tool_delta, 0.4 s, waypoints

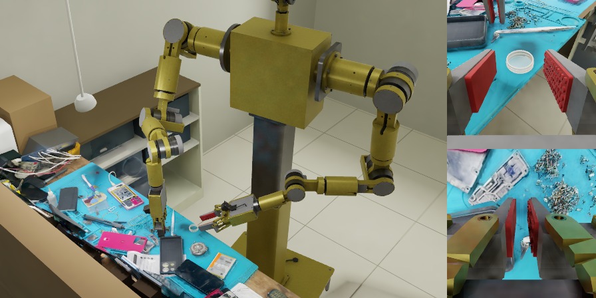R -216 1259 1327, 1 100 1, 6 -1 100, 10. L -71 1246 1360, -90 43 5, 6 0 100, 44. Base. Camera 1283, 0 56 83, 100 0 0

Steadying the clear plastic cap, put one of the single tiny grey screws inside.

R500499504500500500501 L500500500500500500502 B500500500
